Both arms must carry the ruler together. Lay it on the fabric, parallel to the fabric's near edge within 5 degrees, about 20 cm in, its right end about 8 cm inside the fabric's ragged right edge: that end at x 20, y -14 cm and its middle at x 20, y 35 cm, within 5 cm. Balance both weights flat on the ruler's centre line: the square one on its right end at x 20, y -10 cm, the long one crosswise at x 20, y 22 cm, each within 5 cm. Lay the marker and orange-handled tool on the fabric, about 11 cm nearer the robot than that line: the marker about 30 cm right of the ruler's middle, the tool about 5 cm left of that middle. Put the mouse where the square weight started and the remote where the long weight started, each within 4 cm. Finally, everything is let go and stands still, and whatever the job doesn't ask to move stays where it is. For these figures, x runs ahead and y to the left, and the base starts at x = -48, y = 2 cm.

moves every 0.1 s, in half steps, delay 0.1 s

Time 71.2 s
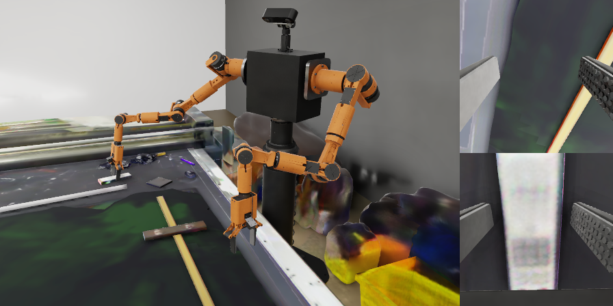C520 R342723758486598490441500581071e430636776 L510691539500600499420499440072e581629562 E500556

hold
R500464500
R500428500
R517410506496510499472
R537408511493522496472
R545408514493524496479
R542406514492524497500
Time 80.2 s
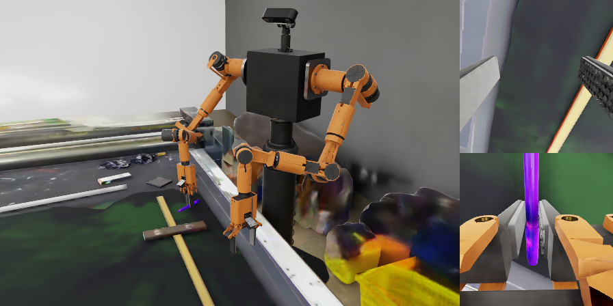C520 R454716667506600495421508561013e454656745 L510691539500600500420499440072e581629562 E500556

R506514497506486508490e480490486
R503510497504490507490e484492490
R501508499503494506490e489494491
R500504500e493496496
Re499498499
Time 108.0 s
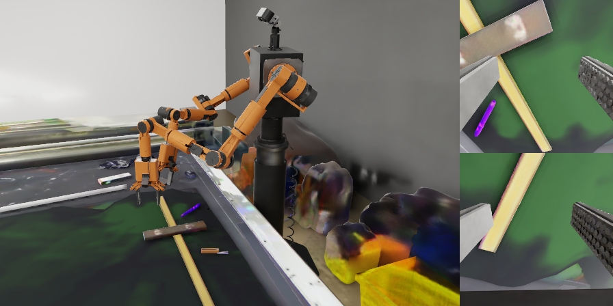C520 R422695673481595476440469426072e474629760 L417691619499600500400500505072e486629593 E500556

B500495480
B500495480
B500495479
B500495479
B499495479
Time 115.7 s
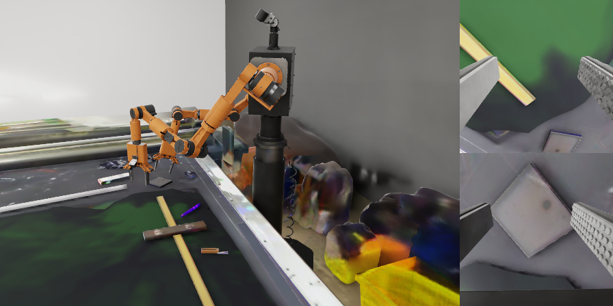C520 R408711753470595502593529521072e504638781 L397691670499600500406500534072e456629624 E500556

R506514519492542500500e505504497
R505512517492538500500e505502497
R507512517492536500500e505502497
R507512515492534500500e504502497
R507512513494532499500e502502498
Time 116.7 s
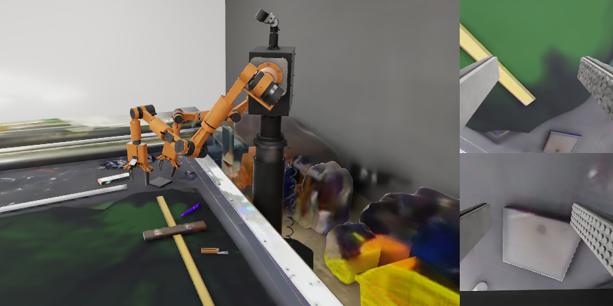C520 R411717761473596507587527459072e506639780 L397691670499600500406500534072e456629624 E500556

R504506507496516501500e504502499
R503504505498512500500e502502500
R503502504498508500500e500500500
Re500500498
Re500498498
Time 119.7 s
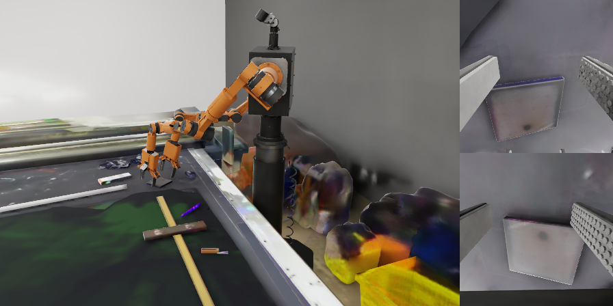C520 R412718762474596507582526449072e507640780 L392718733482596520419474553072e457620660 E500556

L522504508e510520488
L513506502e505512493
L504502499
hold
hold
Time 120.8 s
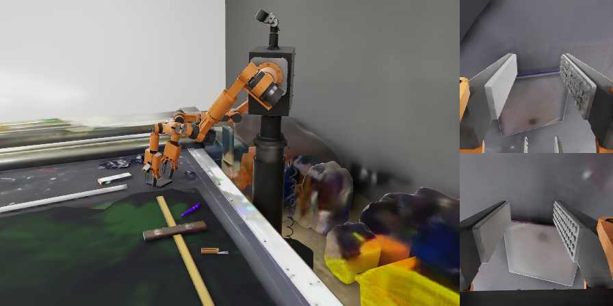C520 R412719762474596507581526448033e508640780 L395718734482596521420474553033e459623658 E500556

R506504499500502500477e497502515 L499502496500500500477
R504502499500502500492e495502517 L500502498500500500492
R505504503 L500502498
R504504501 L500502498
R504506499 L499504496
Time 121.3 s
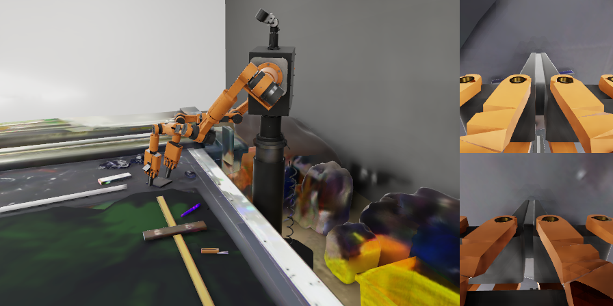C520 R413720761474596507581526447000e508641782 L395719734482596521420474554000e459623658 E500556

R502506500 L500504498
R502506500e493500516 L500506498
R502506502e491500518 L498506500
R499508504 L498508500
R498508502 L500508502
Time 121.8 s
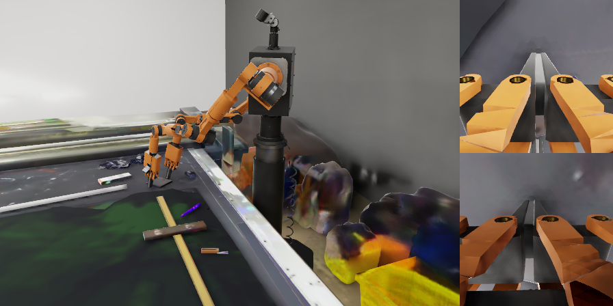C520 R414722761474596507581526447000e508642784 L395721732482596520420474553000e459623658 E500556

R500508500 L500508500
R500504500 L500506500
L500504502
hold
hold
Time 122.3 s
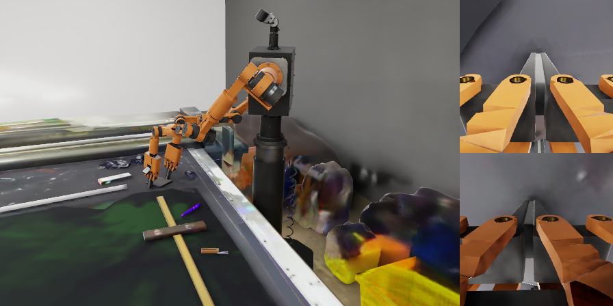C520 R413722761474596507581526447000e507641784 L395722733482596520420474553000e459623659 E500556

hold
R500502500
hold
L498502500
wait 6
R500498500
R502496500
hold
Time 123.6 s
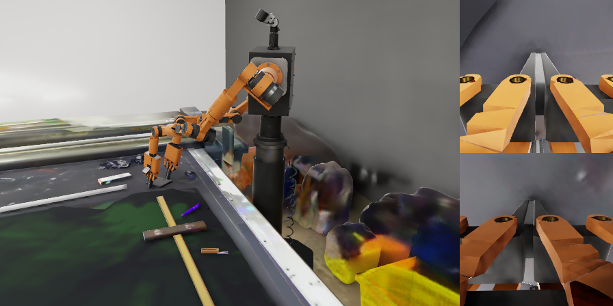C520 R413722761474596507581526447000e507641784 L394722733482596520420474553000e459623659 E500556

hold
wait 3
L500496500
R500498502 L500494500
R499498496 L507496505
R496498491 L512500508
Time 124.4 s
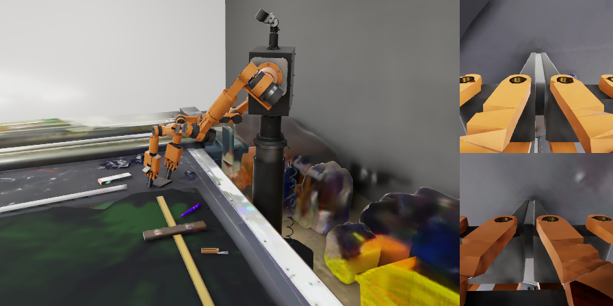C520 R414722762474596507581526447000e508641784 L395721734482596521420473554000e459623659 E500556

R496498491 L510502508
R495500493e485492509 L507500507
R495500493e486492511 L505500505
R492496491 L505500507
R495498493 L505500507
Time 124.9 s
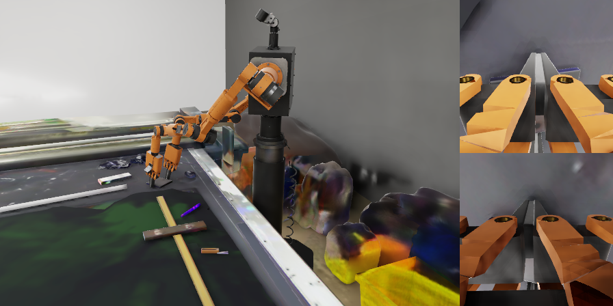C520 R413722760474596507581526447000e506640784 L396721735482596521420474554000e460624660 E500556

R495498493 L504500507
R494498493 L506500507
R494498493 L506498509
R492498491 L506498509
R492496491e485490507 L508496511
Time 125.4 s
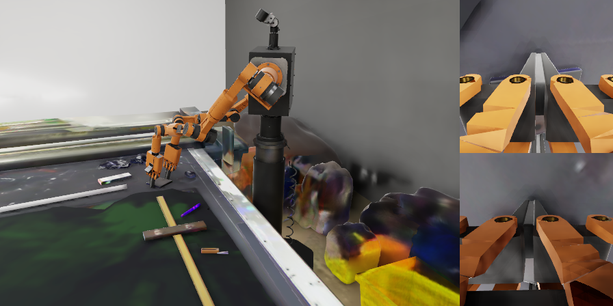C520 R413722760475597509581525447000e504639784 L397722735481596519420474554000e460623661 E500556

R494496491e487492509 L508496511
R495496495 L506498509
R495496495 L506498509
R494496493 L506496509
R494492493 L506492509
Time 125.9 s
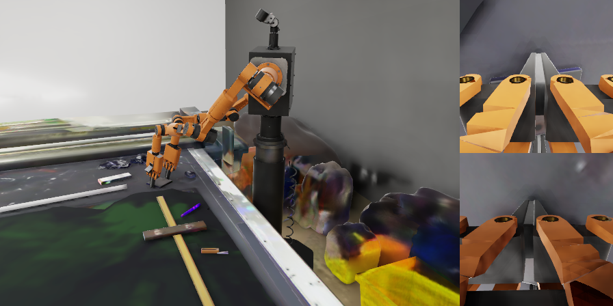C520 R413722760476597509581526447000e503638785 L397722735481597518420474554000e460623661 E500556

R494490493 L506490509
R496482493 L506482511
R494472493 L504474511
R494456491e488492511 L504458509
R494444491e486490513 L506446509
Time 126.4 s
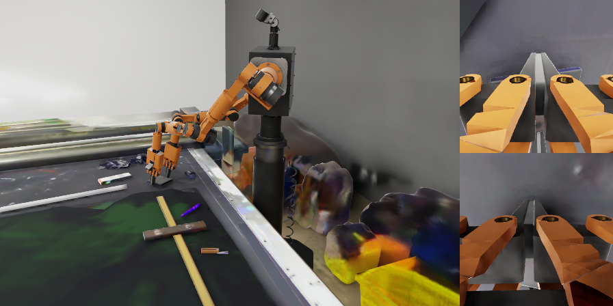C520 R413719760477597510581525447000e503638785 L398717735482597518419475554000e459623660 E500556

R493462493 L506466509
R494486493 L504490509
R496496491 L504498509
R494496491 L504498509
R494496493 L506498509
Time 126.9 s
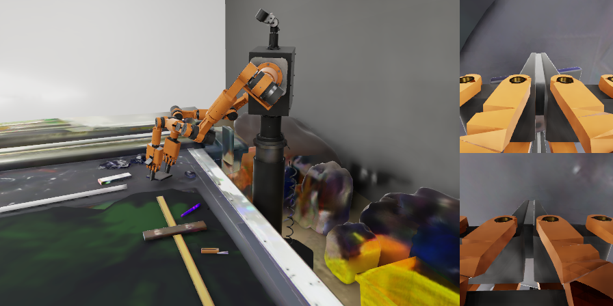C520 R413713760476597510581525447000e501637787 L397712735481597517419475553000e458623658 E500556

R496496493 L506498509
R496496493 L504498509
R494496491 L504496509
R494494491 L506498509
R494494493 L506498509
R494496493 L504498509
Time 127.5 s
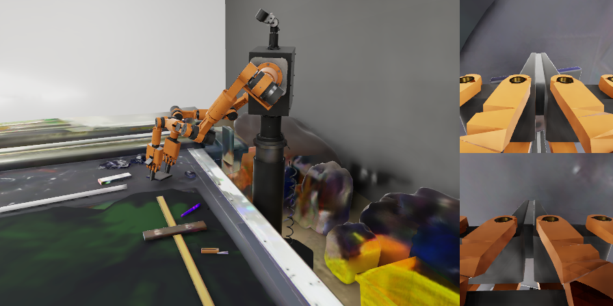C520 R413714760477597510581525447000e501637787 L397712735481597518419475553000e458623658 E500556

R496496491 L504498509
R494494491 L506498509 B497503506
R494496493 L506496509 B494506511
R496496493 L504498509 B491510516
R495494493 L504498509 B489513519
R494494491 L504498509 B488515520
R497496492 L506498509 B488516520
R497496492 L506496511 B488516520
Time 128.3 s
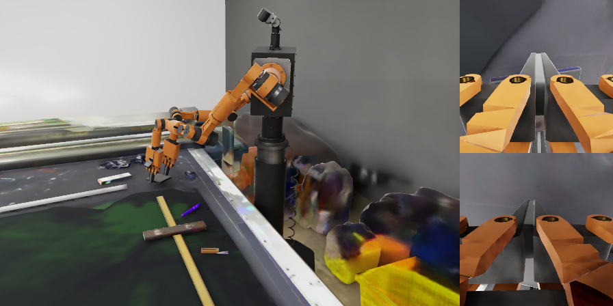C520 R413713751476597509583525450000e500637782 L398712726481597517417475550000e462623651 E500556

R495496493 L504498510 B488516520
R495496491 L503498510 B487515520
R495496493 L505498509 B487515520
R495494493 L505498509 B487515521
R497496490 L503496510 B488515521
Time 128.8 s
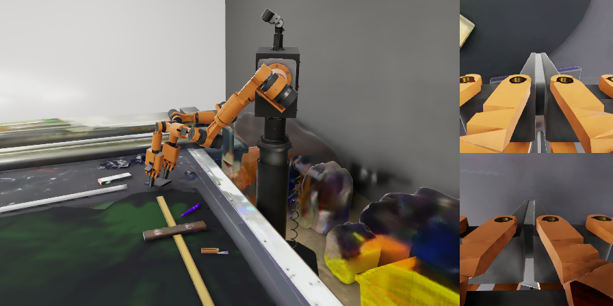C520 R414714739476597508585525454000e499637774 L400712713480597516415475546000e468623641 E500556

R497496490 L503496510 B488516521
R495494492 L503498510 B488516520
R495494492 L503498510 B488516520
R497496490 L505498510 B488516520
R495496492 L505498510 B488515520
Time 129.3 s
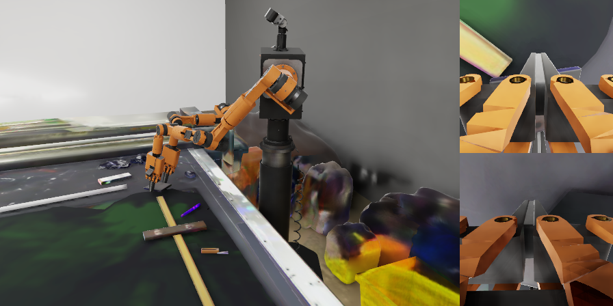C520 R415713727475597507587525459000e499637766 L403712700479597515413475542000e474623632 E500556

R496494492 L503498510 B488515520
R497496490 L503496510 B488515520
R498496490 L504496510 B488515520
R496496492 L504498512 B488516520
R496496492 L502498510 B488516520
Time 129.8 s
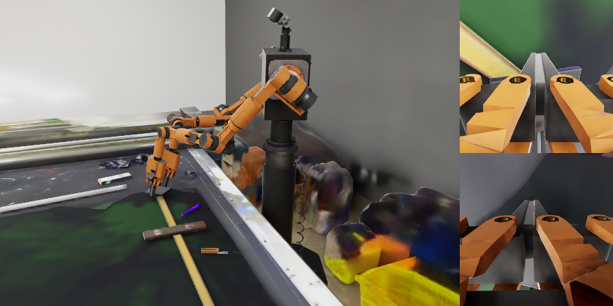C520 R417713716475597506589525463000e499637759 L406712689478597514411475538000e480623624 E500556

R498494490 L502498510 B488516520
R496494490 L502498510 B490512515
R496496492 L502498510 B493508509
R498496492 L504496512 B496504505
R496496492 L504496512
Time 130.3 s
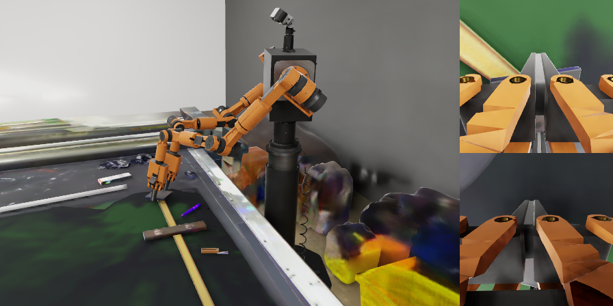C520 R419713705475597505591525467000e499637751 L410712677478597513409475534000e486623616 E500556

R496496492 L502498510
R496494492 L502498510
R496494492 L502498512
R500508492 L506508512
R504518494 L510520512
R504512494 L510516512
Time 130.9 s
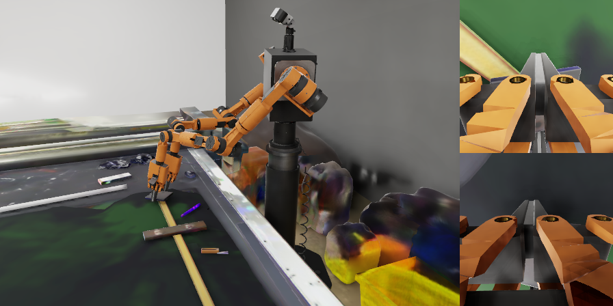C520 R420715704475597504591525467000e500637751 L410713677478597513409475534000e487623615 E500556

R500508492 L504510512
R496510490 L502510512
R496508492 L504510512
R498504492 L502506510
R500500498 L498502504
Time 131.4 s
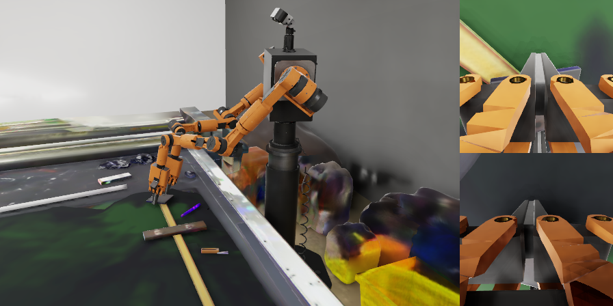C520 R420718705475597504591525467000e501638751 L411717677478597513409475534000e488624616 E500556

R502498506e495506520 L498500496
R506498512e497508526 L496498490
R506498518 L492498486
R507498520 L490498482
R507498522 L491498480
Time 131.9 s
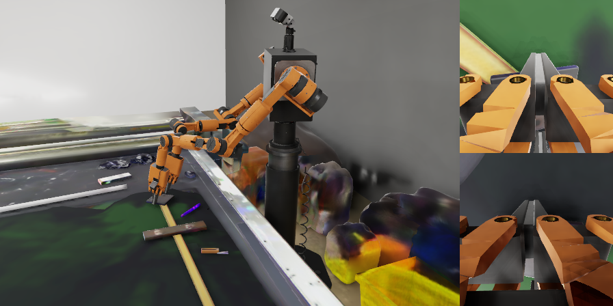C520 R420717705473596502590526466000e501640755 L410717677478596516410474535000e487625614 E500556

R507482522 L493482480
R507464520 L493464480
R504472510500500500540 L493466480500500500540
R500484504500500500540 L492476482500500500540
R500486500500500500540 L492480482500500500540
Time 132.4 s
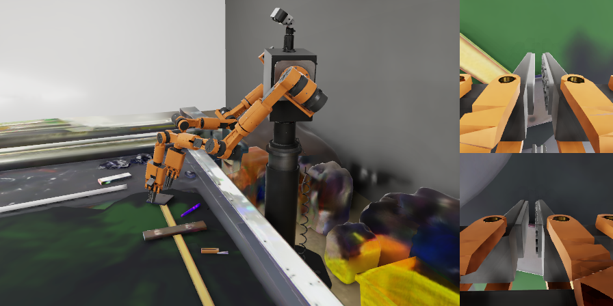C520 R422711709473596502590526466017e502642759 L408711672478596516410474535017e486624609 E500556

R500486500500500500540 L492480482500500500540
R500486500500500500532e488492508 L493480480500500500532
R500486500500500500521e486492510 L493480480500500500521
R500490500502498500508 L494484486500500500507
R500490500 L494484486
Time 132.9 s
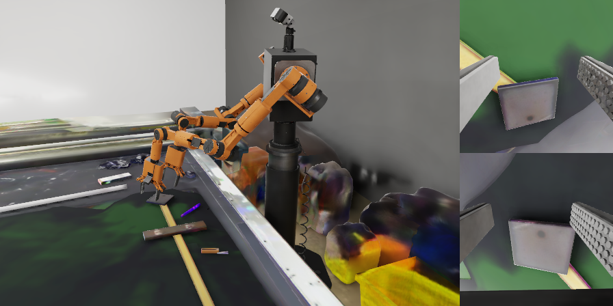C520 R422708709473596502591526466071e500641760 L407706668478596516410474535072e485623605 E500556

R500486500 L494482484
R500486500 L492480482
R500486500 L492480482
R498486500 L492480482
R500488500 L494482484
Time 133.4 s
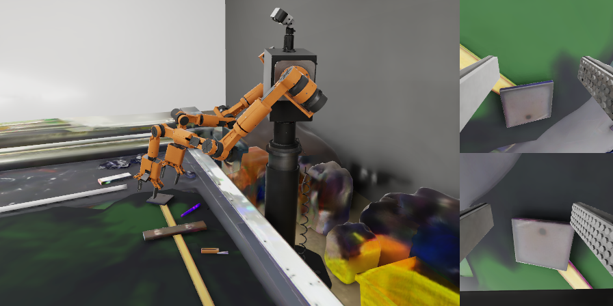C520 R422705710473596502591526467071e499640761 L405701663478596517410474535072e484622602 E500556

R500490500 L494484486
R500494500 L496490492
R498494504 L498490492
R498492508502496500500 L498490490
R498492510502494500500 L496488490
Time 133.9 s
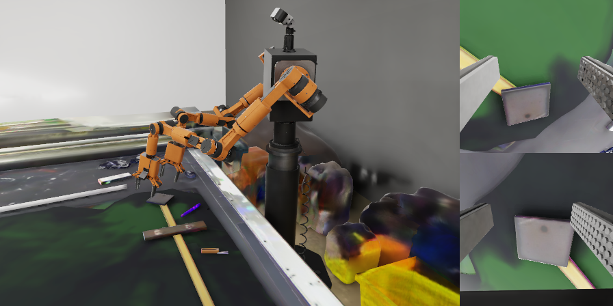C520 R422703710473596502591526468071e499640761 L404697660478596516410474535072e483621599 E500556

R496492508502496502500 L496490490
R496494508502496502500 L496490492
R498494506502496500500 L496492492
R498494506502496500500 L498492494
R498494506 L498492494
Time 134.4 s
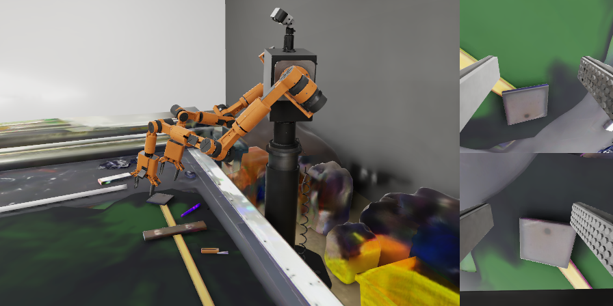C520 R421701712472596503592527471071e498640762 L403695658478596516410474535072e483620597 E500556

R500496506502498500500 L498494494
R500496504 L498494494
R498496504502498502500 L498494496
R498496504 L498496496
R500498504502498500500 L498496496
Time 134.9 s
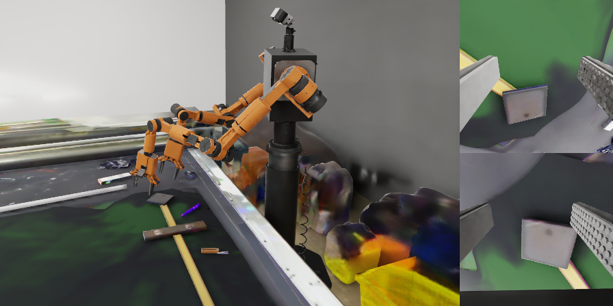C520 R421700713471596503592528474071e497640763 L403693657478596516410474535072e482620596 E500556

R500498504 L498496496
R498496502500498500500 L498496498
R498496502 L500496498
R500498504502498500500 L500496498
R500498504 L498496496
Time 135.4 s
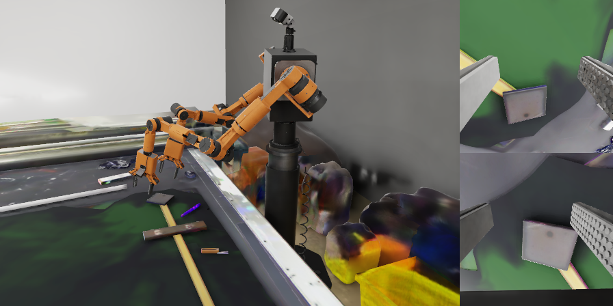C520 R421700714471596504592529475071e497639764 L402693656478596516410474535072e482619596 E500556

R500498502 L498496496
R500498502500498500500 L498496496
R498496504 L500498496
R498496504502498500500 L500496496
L498496496
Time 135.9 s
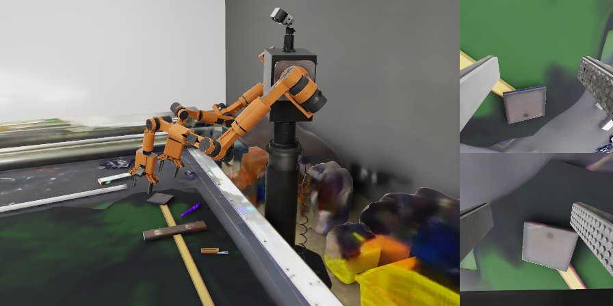C520 R421699715471596504593529477071e497639764 L402692655478596516410474535072e482619595 E500556

hold
hold
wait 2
R500502514502494502500e502504514
R503510546510482500500e499508542
R508524588522468499500e496510574
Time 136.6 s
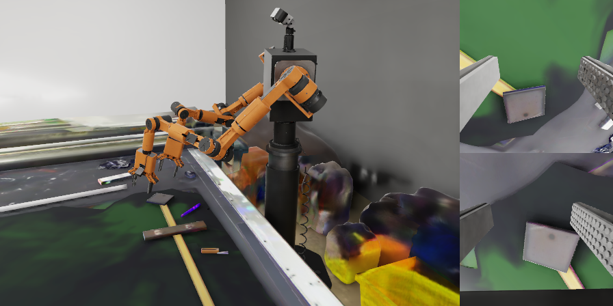C520 R420699717470595505594530482071e496639768 L402691655478596517410474535072e482619595 E500556

R519534623530454495500e501512602
R534544647534446489500e507508622
R554552659536444483500e514504632
R570552658535444479500e521498629
R578546642531450477500e525494615
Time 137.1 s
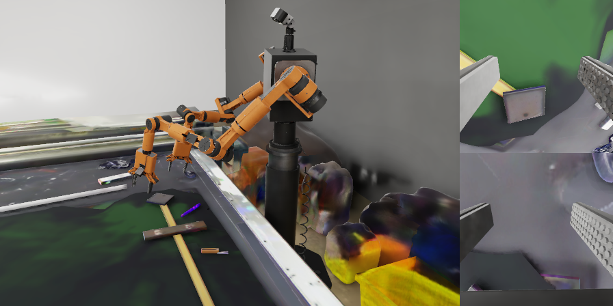C520 R430709751474595519592518536071e498641794 L402691655478596517410474535072e482619595 E500556

R571536614525462479500e524492587
R546522571514478486500e515492552
R517508528506494494500e505496520
R504502506
hold
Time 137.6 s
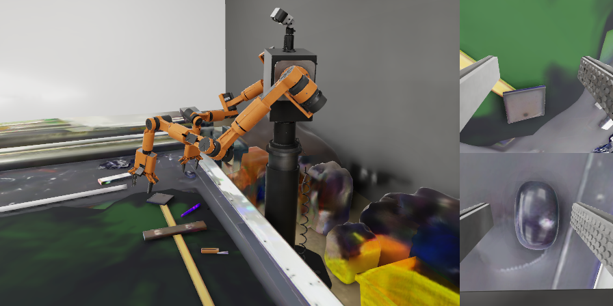C520 R442716771481594528582500558071e502640811 L402691655478596517410474535072e482619595 E500556

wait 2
R502500504500496500500
R506500508500490500500
R504506508
R502512504e520518493
R500520500e522522487
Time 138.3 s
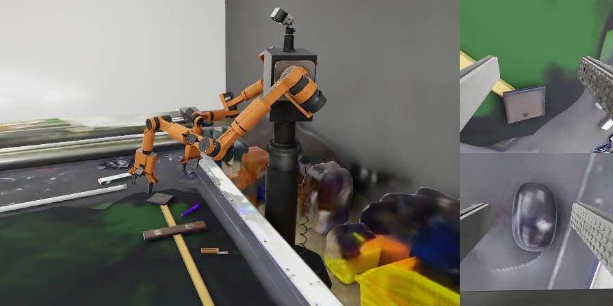C520 R442716772479594527579500561071e503640813 L402691655478596517410474535072e482619595 E500556

R502528498
R502530498
R500518500
R500506500500500500462
R500500500500502500462e508508494
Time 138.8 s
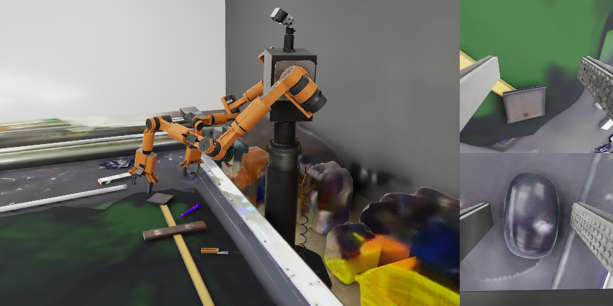C520 R443722772480594527579499561067e507644811 L402691655478596517410474535072e482619595 E500556

R500500500500500500471e508508494
R502502498500500500486
R500500500500500500486
R500500500500500500486
R500490500
R500480500
